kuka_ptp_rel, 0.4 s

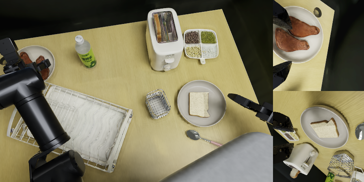R joints 82 -66 -40 -128 67 -6 1, 328 -323 152, 68 40 -61, 19 70 68, 29. L joints -35 5 19 -81 -22 70 -21, 619 427 107, 63 14 -76, 21 -98 0, 79. Camera 171 73 884, 32 -6 -95, -18 -98 0

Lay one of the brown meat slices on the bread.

R: PTP_REL {A1 -4.92, A2 -11.24, A3 -10.43, A4 -6.11, A5 -8.94, A6 -1.73, A7 23.17}
R: GRIP(43.6)
L: PTP_REL {A1 -3.38, A2 3.11, A3 -1.12, A4 13.43, A5 8.20, A6 -9.35, A7 7.23}
L: GRIP(51.2)
